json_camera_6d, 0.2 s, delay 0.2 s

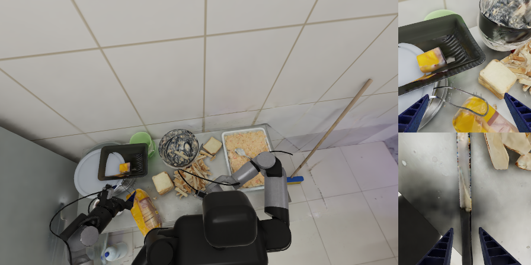R 90 419 1152, -5 46 88, 46 -78 43, 36. L -364 280 982, 26 -45 86, 95 25 -16, 103. Camera 1244, -1 -42 -91
{"right": {"position": [0.090, 0.419, 1.152], "rotation": [-0.889, -0.423, 0.175, 0.455, -0.779, 0.432], "gripper": 0.036}, "left": {"position": [-0.364, 0.280, 0.982], "rotation": [0.141, -0.859, -0.492, 0.955, 0.249, -0.162], "gripper": 0.103}}

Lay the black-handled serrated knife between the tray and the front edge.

{"right": {"position": [0.091, 0.421, 1.158], "rotation": [-0.886, -0.428, 0.178, 0.461, -0.776, 0.431], "gripper": 0.000}, "left": {"position": [-0.364, 0.280, 0.982], "rotation": [0.141, -0.859, -0.492, 0.955, 0.249, -0.162], "gripper": 0.103}}
